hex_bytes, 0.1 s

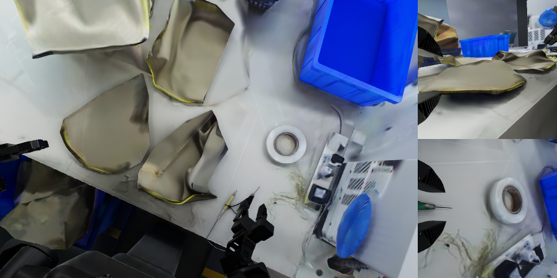R 164 1027 -120, 36 71 61, 78 13 -61, 41. L -578 1028 87, 93 23 29, -25 97 3, 51. Camera 1114, 0 99 10, 100 0 0

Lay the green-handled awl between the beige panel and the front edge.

7A47E97FA8087A980E9837F27E98038008008005E0
